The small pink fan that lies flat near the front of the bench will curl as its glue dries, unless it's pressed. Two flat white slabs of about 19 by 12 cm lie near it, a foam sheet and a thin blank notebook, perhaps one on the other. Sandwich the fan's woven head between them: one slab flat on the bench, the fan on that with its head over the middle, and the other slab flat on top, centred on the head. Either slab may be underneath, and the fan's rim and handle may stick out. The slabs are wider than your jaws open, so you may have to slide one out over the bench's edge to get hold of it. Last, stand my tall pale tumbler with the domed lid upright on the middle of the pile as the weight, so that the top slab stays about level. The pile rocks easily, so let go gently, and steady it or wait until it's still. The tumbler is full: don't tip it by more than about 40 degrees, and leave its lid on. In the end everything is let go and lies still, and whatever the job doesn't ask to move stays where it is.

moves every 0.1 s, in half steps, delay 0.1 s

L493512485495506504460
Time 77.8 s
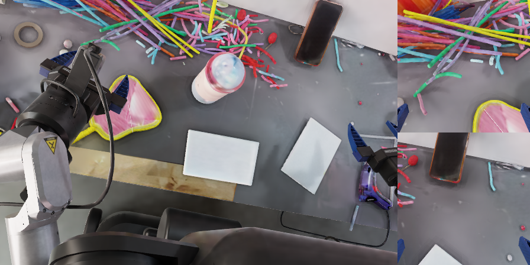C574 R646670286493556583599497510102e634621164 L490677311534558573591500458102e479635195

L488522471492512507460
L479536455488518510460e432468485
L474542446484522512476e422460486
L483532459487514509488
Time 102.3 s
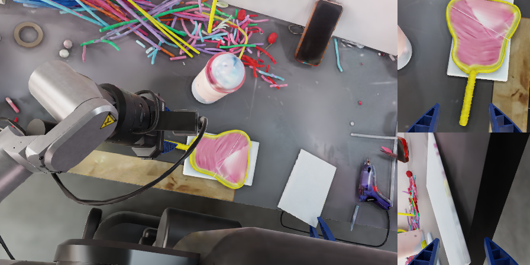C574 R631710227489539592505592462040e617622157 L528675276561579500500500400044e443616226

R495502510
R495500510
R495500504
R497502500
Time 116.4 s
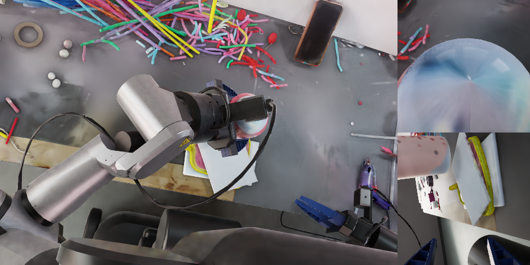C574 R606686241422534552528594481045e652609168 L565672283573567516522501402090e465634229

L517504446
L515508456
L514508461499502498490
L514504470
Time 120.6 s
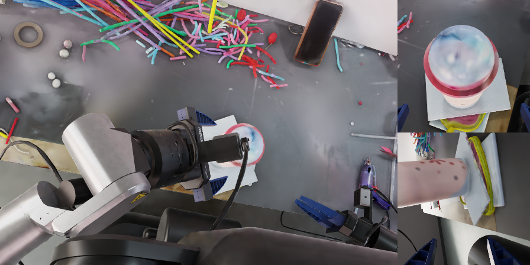C574 R606686241422534552528594481045e652609168 L547660266572567515521500402102e448621213

hold
hold
hold
hold
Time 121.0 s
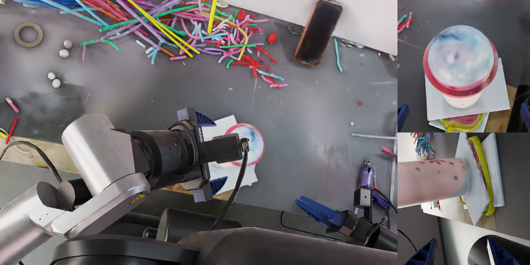C574 R606686241422534552528594481045e652609168 L547660265572567515521499402102e448621213

hold
hold
hold
hold
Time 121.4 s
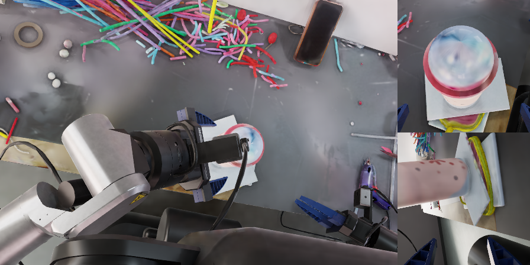C574 R606686241422534552528594481045e652609168 L547660265573567515521499402102e448621213

hold
hold
hold
hold
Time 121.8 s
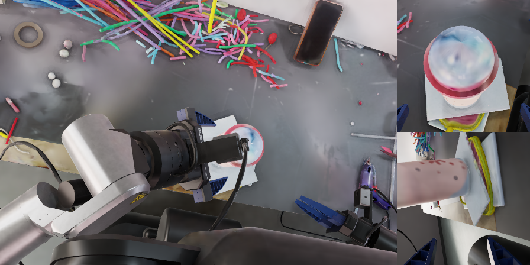C574 R606686241422534552528594481045e652609168 L547660265573567515521499402102e448621213

done
